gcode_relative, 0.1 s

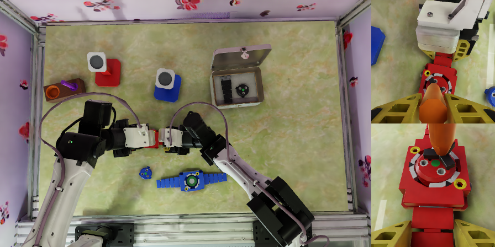R 326 94 17, 2 81 -58, 100 -5 -3, 35. L 336 154 139, 8 -52 -85, -99 -10 -4, 18. Camera 307 20 862, 9 0 -100, -2 -100 0

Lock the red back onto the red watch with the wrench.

T1 G91 G1 X0.4 Y-0.1 Z0.0 A-0.1 B0.0 C-0.1 S20.3
T2 G91 G1 X-1.2 Y0.2 Z2.8 A0.0 B-0.6 C-0.1 S3.2
